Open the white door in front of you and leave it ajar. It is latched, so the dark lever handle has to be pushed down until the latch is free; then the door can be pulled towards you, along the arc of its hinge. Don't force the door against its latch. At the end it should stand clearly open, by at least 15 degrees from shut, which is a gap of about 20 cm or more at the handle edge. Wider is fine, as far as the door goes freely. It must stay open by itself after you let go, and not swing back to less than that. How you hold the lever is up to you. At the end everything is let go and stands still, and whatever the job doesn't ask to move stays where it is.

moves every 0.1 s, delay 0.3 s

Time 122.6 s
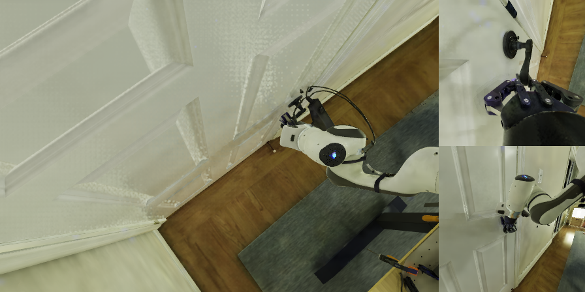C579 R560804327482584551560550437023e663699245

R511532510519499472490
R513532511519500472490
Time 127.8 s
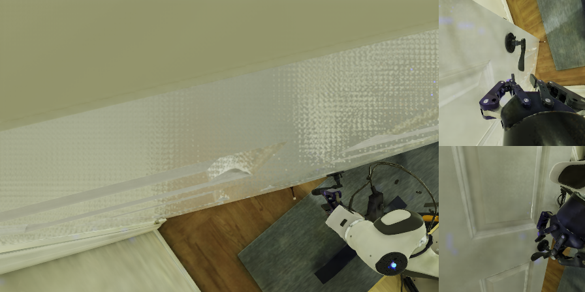C579 R586785257485587547518549415046e689661208

R498498504502497498500
R496497503
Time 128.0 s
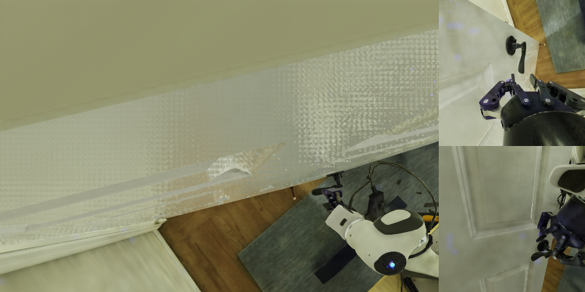C579 R588786258487587547521549416046e689661208

R496498502
R497499502
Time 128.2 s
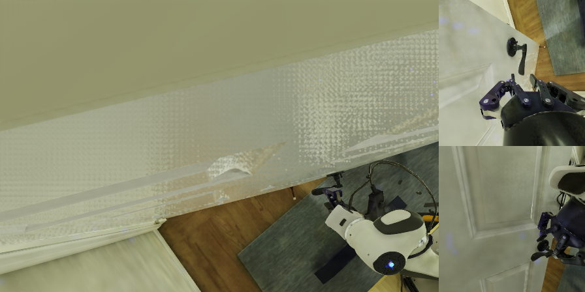C579 R588785258488587548524549416046e689661208

R498500501
R499501501
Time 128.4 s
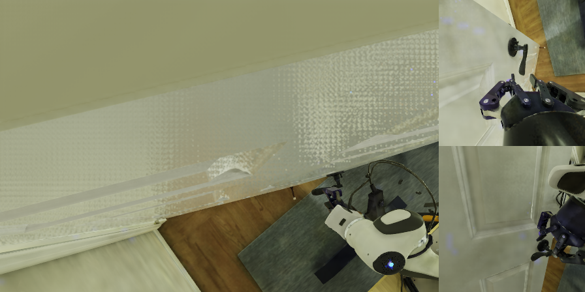C579 R588785259488587548524550417046e689661208

R499501501
R499501501
